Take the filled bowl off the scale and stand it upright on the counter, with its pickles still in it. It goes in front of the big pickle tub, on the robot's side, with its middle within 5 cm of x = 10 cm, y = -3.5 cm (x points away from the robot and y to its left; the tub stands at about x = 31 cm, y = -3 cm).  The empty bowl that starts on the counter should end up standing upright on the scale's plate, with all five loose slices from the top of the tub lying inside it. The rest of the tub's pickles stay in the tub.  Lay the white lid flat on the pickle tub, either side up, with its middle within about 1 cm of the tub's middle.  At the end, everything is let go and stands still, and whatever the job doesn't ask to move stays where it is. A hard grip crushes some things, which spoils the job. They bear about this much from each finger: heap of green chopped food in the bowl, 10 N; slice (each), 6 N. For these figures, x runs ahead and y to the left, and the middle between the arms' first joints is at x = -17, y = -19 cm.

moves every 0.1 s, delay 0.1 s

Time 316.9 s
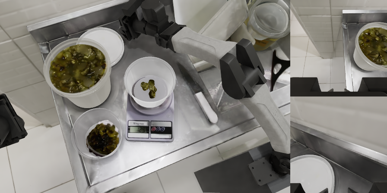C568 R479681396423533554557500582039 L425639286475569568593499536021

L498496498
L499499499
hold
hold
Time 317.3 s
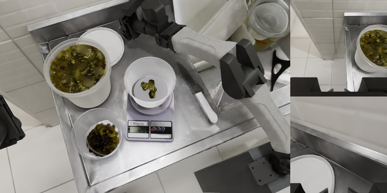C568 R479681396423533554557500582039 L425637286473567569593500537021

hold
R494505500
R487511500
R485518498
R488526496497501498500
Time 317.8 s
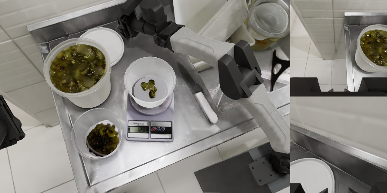C568 R476680397422531554557500582039 L425637285472567569593500537021

R494523496497502497500
R500520499498502498500
R503514502499503499500
R504513504499503500500
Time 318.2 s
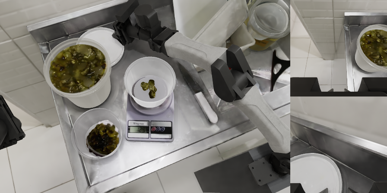C568 R473686395421533552555500584039 L425637285472567569593500537021

R505514503498503499500
R505518502498503498500
R505520502498503498500
R505520502498503498500
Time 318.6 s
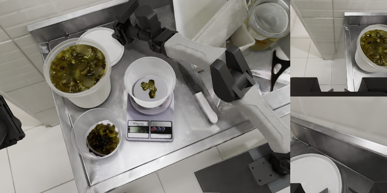C568 R473687396421532552555500584039 L425637285472567569593500537021

R506520502498503498500
R505517502498503499500
R506515502498503499500
R506514501497503498500
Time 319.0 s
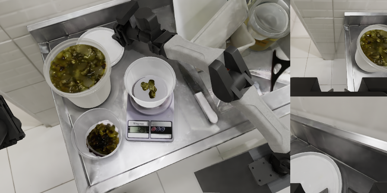C568 R472689396421531552555500584039 L425637285472567569593500537021

R507515501497503498500
R507515501497503498500
R507515501497503498500
R507515500497503498500
R506514500497502498500
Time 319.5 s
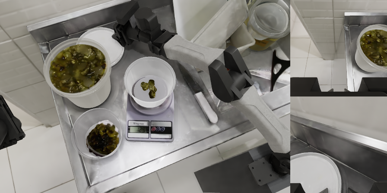C568 R472689396421531553556500583039 L425637285472567569593500537021

R505513500498501497500
R505512499498501497500
R504512499498501497500
R504512499498501497500
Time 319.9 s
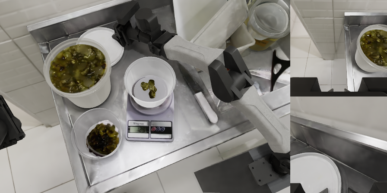C568 R472689396421530553556501583039 L425637285472567569593500537021

R504511499498501497500
R504511499499500497500
R507508501499500497500
R510507503499500497500
R513505504499500497461
R516503507499500497461
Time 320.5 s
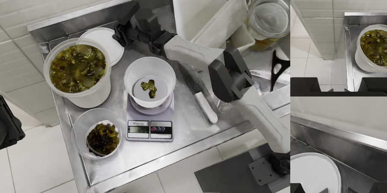C568 R473689396421531553556501583032 L425637285472567569593500537021

R520501511499501497476
R520499511499500498492
R513499505
R509499504
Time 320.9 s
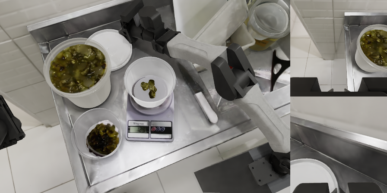C568 R477689398423532555558502581003 L425637285472567569593500537021

R509491504
R511483505
R512475507
R512467508
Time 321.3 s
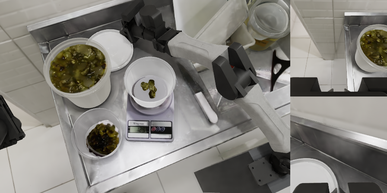C568 R478689398423534554558502581003 L425637285472567569593500537021

R511459510503499501497
R509452511504498502497
R506452511506498503497
R502451511507498505497
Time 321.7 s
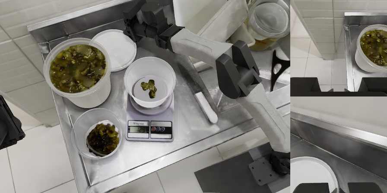C568 R481690398425540552558503581003 L425637285472567569593500537021

R500451510508498506497
R499452510507498506497
R499452510507498506497
R499452510507498506497
R498453510508499506497
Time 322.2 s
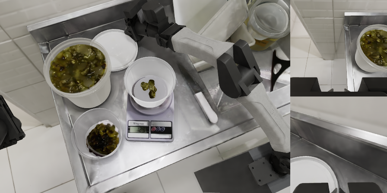C568 R482690398425541552558503581003 L425637285472567569593500537021

R495454508507499506497
R492457504507498506497
R490465500505498505497
R493480498503498503497
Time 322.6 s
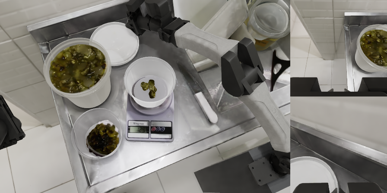C568 R483681401424537554558501581003 L425637285472567569593500537021

R495497497
R497509497
R499512498
R499512498
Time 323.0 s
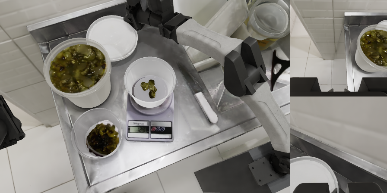C568 R482675402423533554557500582003 L425637285472567569593500537021

R499512498
R499512498
R499512498
R500511498
R500511498
R500512498
R500512498
R500512498
R500511498
R501511499
R501511499
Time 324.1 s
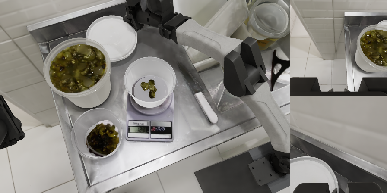C568 R482675401422532554557500582003 L425637285472567569593500537021

R501510500
R501507500
R501503500
hold
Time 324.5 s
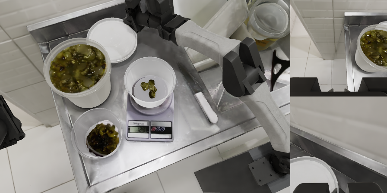C568 R482678401423534554557500582003 L425637285472567569593500537021

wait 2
R514479498499505500497
R527459497497510500497
R537432498498514501497
R526415505504512505497
